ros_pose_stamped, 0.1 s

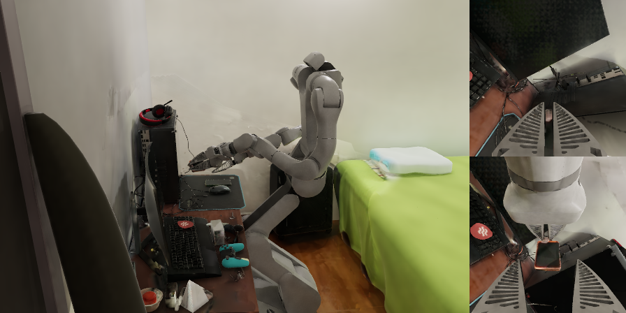R 448 -153 276, 97 6 -25, 24 -53 81, 99. L 546 -107 271, 79 -37 -48, 24 -53 81, 13. Camera 549 1780 1007, -11 -93 -34, -99 11 0
right_pose: {position: {x: 0.4481, y: -0.1528, z: 0.2761}, orientation: {x: 0.684, y: 0.399, z: 0.545, w: 0.277}}
right_gripper: {position: 0.0991}
left_pose: {position: {x: 0.5463, y: -0.1073, z: 0.2710}, orientation: {x: 0.802, y: 0.312, z: 0.352, w: 0.369}}
left_gripper: {position: 0.0129}

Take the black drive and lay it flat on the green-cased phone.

right_pose: {position: {x: 0.4567, y: -0.1520, z: 0.2739}, orientation: {x: 0.683, y: 0.400, z: 0.547, w: 0.272}}
right_gripper: {position: 0.0946}
left_pose: {position: {x: 0.5462, y: -0.1074, z: 0.2709}, orientation: {x: 0.802, y: 0.312, z: 0.352, w: 0.369}}
left_gripper: {position: 0.0000}
